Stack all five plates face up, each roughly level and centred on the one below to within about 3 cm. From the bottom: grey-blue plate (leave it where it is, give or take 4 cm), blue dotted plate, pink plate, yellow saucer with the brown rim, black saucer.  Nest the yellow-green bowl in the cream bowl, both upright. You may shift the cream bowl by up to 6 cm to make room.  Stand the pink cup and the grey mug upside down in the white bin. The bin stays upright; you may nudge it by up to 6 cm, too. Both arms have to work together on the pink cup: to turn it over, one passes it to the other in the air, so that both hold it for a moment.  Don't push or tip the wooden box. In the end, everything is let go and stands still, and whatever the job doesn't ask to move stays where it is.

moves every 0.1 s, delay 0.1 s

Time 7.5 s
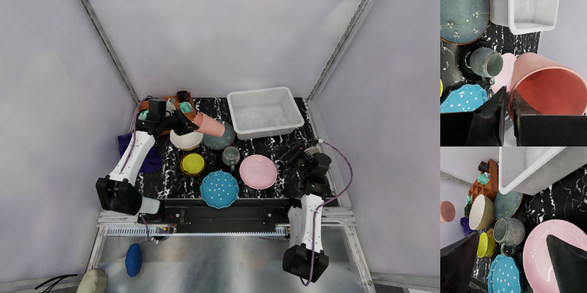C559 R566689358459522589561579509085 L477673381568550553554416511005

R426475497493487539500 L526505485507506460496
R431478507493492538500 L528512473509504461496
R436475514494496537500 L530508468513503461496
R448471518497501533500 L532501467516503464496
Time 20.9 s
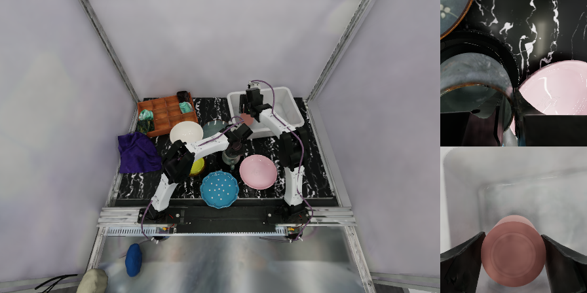C559 R542706437499558582600502500068 L528726374523589541597476498007

L500498501
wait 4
L499493499
L498488499501500498494
R500506499499500499490 L496475498503500496494
R500514499498500499490 L494462497504500493494
R500525498496500498490 L490450497506499486494
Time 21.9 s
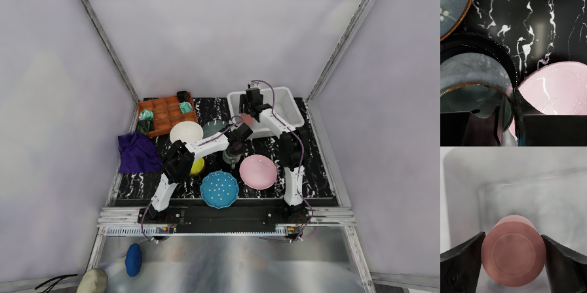C559 R542706437499558581600502500068 L529725375523588542597475498007

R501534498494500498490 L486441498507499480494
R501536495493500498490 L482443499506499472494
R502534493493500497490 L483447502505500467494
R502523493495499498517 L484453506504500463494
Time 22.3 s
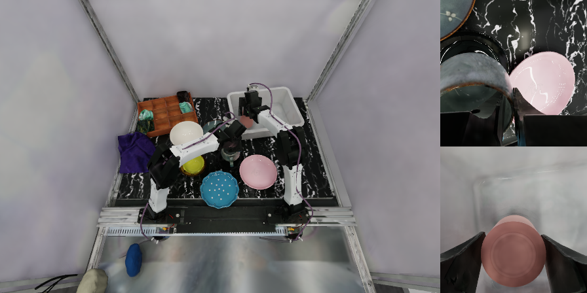C559 R542714437500561579600500500068 L525711373536580548592461495006

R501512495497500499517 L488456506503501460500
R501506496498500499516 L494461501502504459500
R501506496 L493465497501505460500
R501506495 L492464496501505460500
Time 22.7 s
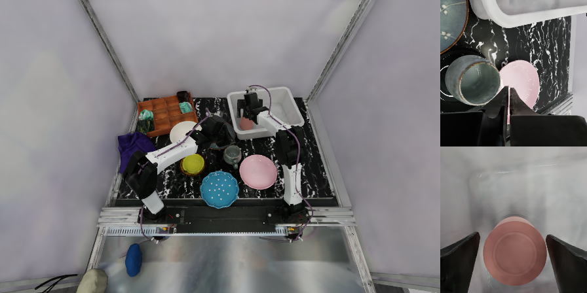C559 R542717437500563578600500500084 L518697378558559556574433494000

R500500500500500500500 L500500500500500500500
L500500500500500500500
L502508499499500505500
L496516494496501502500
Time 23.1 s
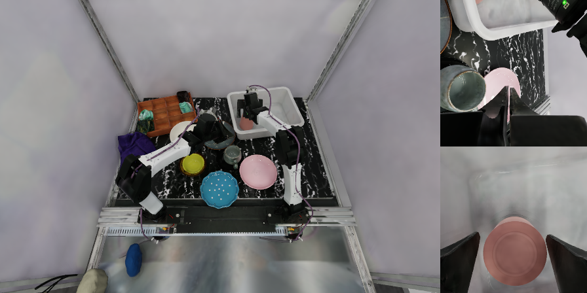C559 R542717437500563578600500500084 L518689380565547559563423492000

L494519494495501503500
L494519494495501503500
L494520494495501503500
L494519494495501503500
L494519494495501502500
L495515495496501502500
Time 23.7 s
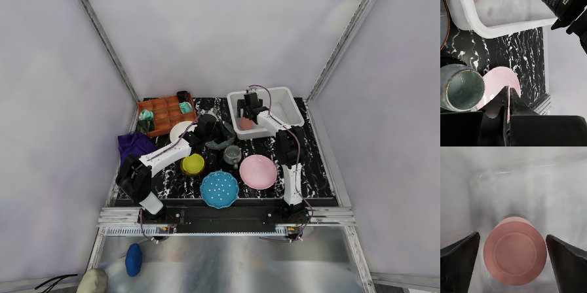C559 R542717437500563578600500500084 L518691379565548558564423492000

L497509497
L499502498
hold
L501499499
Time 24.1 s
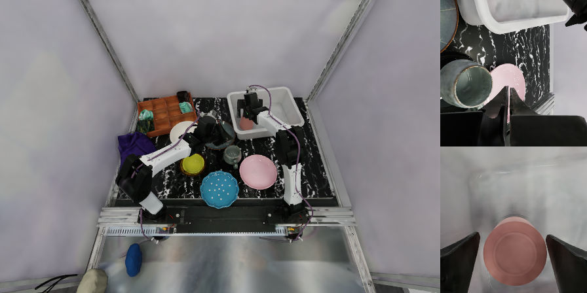C559 R542717437500563578600500500084 L516694379564551557565425494000

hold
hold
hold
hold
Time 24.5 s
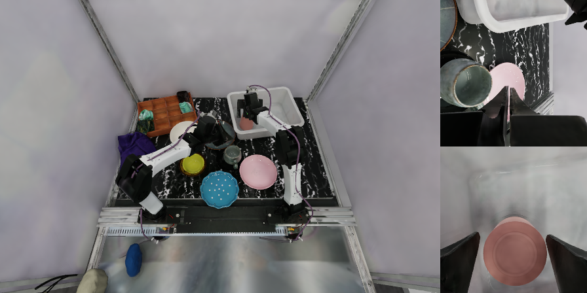C559 R542717437500563578600500500084 L516694378565551557565424494000

R500497494
R501494488
R502485470 L503501500500500502500
R502473453 L505502499499500505500
R502452440503500501500 L513506499497499512528
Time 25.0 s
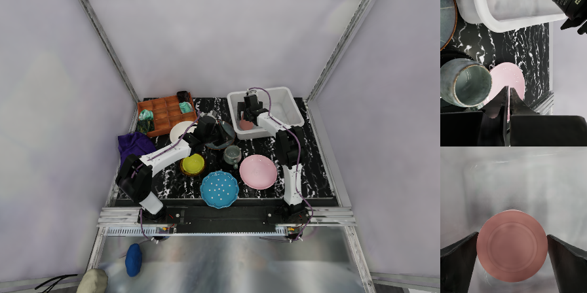C559 R543720432501566575600498501084 L516694378565552556565424494000

R502437435506501502500 L520508499496498518528
R509442435505502501500 L526513500495498525524
R518457434502503500500 L523522496493497530500
R530478439499503499500 L510533495492496534500
